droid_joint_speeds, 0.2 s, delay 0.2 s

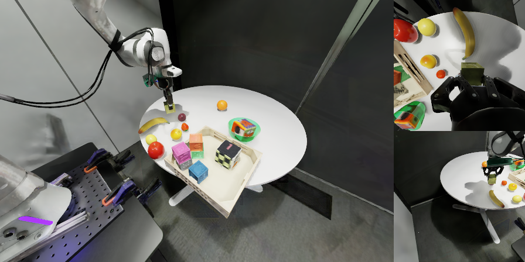R joints 5 28 6 -114 -7 140 44, 589 102 106, -4 -4 -100, 47 88 -5, 48. Camera 204 -440 468, 57 50 -65, 64 -76 -2

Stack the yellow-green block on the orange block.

[-0.26, -0.34, -0.21, -0.28, 0.10, -0.05, -0.18, 0.91]
